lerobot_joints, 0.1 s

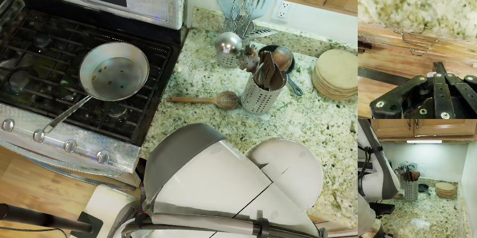R joints -11 3 -19 -168 118 163 21, 241 -149 12, 37 7 -93, 24 -97 2, 0. Camera 43 -2 964, 39 16 -91, 39 -92 0
{"j1.pos": -10.5, "j2.pos": 3.1, "j3.pos": -18.9, "j4.pos": -168.0, "j5.pos": 117.6, "j6.pos": 162.6, "j7.pos": 20.5, "grip.pos": 0}

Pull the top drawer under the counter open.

{"j1.pos": -9.3, "j2.pos": 3.6, "j3.pos": -18.2, "j4.pos": -168.8, "j5.pos": 129.2, "j6.pos": 162.4, "j7.pos": 16.5, "grip.pos": 0}
